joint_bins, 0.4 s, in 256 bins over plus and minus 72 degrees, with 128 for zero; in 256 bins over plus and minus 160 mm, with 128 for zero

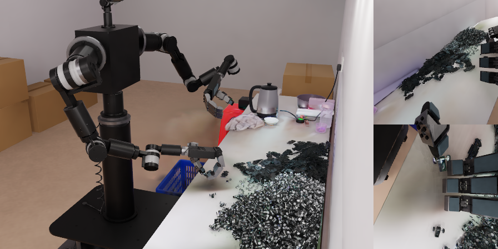R joints 107 -89 -112 -47 48 -22 -54, 442 -28 26, -3 -11 -99, -97 25 0, 15, tips -108 -71 126, -95 -94 119, -68 -107 121, -46 -126 115. L joints -83 -44 -144 93 -99 -135 -28, 421 437 234, 94 0 -35, 1 -100 3, 114, tips -112 41 144, -161 175 130, -136 197 130, -109 215 121. Camera 932 -1682 907, -32 88 -34, 94 34 0

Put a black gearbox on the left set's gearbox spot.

132 124 122 143 124 116 134 67 127 129 129 124 123 132 123 120 132 123 120 133 128 128 128 128 128 128 128 255 128 128 128 128 128 128 128 128 128 128 128 128
